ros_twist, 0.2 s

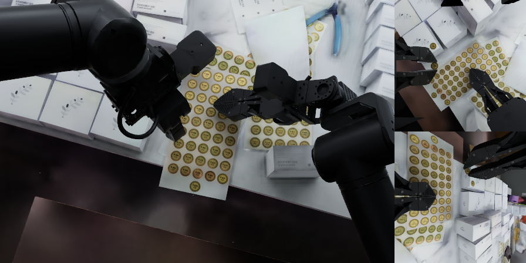R 513 33 24, -5 71 -70, 100 8 1, 0. L 427 120 88, 0 -1 -100, -54 -84 0, 20. Camera 232 6 895, 24 7 -97, 27 -96 0

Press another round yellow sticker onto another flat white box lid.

right_twist: {linear: {x: -0.002, y: -0.002, z: 0.001}, angular: {x: 0.00, y: 0.00, z: 0.00}}
right_gripper: {position: 0.000}
left_twist: {linear: {x: 0.225, y: 0.116, z: -0.011}, angular: {x: -0.01, y: -0.01, z: 0.93}}
left_gripper: {position: 0.014}
